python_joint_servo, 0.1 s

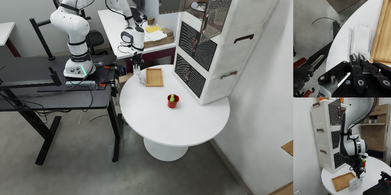R joints 56 41 -22 -137 64 159 65, 363 165 157, -15 1 -99, 99 0 -15, 9. Camera 395 -976 985, 3 69 -73, 100 -6 -1
arm.servo_j([0.974, 0.719, -0.388, -2.391, 1.112, 2.767, 1.135])
arm.gripper.move(0.009)

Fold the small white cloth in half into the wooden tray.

arm.servo_j([1.010, 0.766, -0.407, -2.314, 1.074, 2.728, 1.250])
arm.gripper.move(0.000)
